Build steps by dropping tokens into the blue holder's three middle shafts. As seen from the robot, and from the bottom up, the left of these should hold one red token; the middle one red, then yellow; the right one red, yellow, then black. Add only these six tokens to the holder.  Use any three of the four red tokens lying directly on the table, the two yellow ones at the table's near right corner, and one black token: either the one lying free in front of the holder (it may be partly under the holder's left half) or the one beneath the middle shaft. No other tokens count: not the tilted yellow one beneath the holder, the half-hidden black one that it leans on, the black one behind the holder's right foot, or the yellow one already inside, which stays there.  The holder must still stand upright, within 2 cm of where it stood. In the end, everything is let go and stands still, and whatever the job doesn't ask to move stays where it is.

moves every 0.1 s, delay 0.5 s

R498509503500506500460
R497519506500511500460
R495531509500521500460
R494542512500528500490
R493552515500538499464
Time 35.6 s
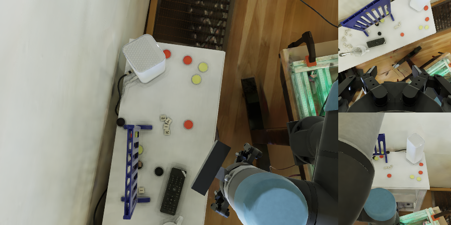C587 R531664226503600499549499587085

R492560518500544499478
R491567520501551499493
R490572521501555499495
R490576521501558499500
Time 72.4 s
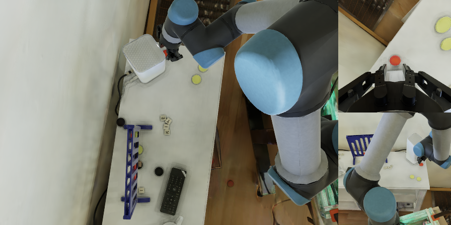C587 R496764320482598489550500413041

R501510498
R501508498
R501506499
R501504499
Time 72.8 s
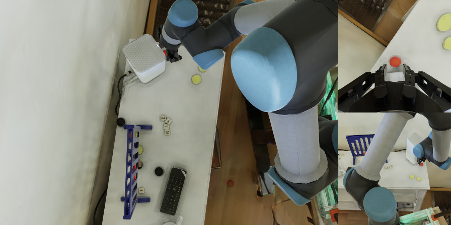C587 R496766320482598490547500412041

R501502499
hold
hold
hold
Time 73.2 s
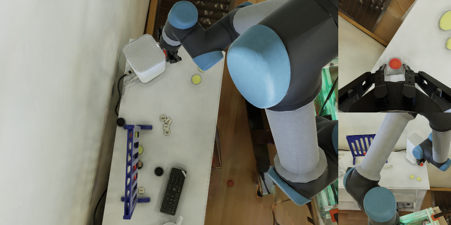C587 R496769320482598490545500411041

R501500499500500501491
R501500499500500500491
R501500499500500500491
hold
R500500500500500500495
hold
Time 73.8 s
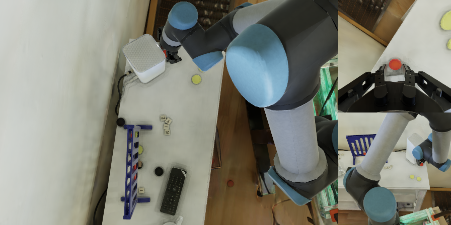C587 R496769320482598490545500411041

hold
R506491498499501504469
R511483495498502508469
R522472485497504513470
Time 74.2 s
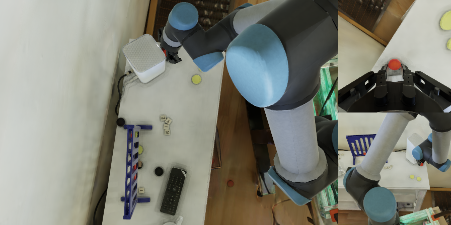C587 R496769320482598490545500411031

R531464477497505517490
R534452464496506521471
R536442453495506525471
R526432444495507528471
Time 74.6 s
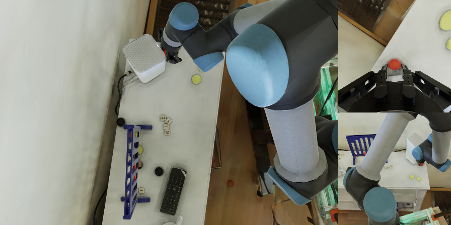C587 R496769320481598490545500411031

R516425438494507531490
R501420435494508532490
R489417435494508533490
R478417435493508533490
